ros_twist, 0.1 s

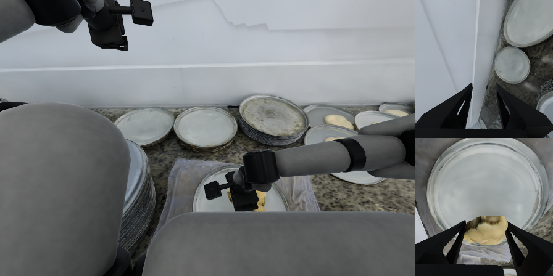R 279 -39 96, 0 0 -100, 99 17 0, 75. L 559 297 491, 77 6 -64, -62 -15 -77, 46. Base. Camera 63 60 609, 70 0 -72, 0 -100 -1

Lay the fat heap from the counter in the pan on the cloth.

right_twist: {linear: {x: -0.008, y: 0.076, z: -0.136}, angular: {x: 0.02, y: 0.02, z: -0.02}}
right_gripper: {position: 0.071}
left_twist: {linear: {x: 0.000, y: 0.000, z: 0.000}, angular: {x: 0.00, y: 0.00, z: 0.00}}
left_gripper: {position: 0.045}
cmd_vel: {linear: {x: 0.000, y: 0.000}, angular: {z: 0.00}}
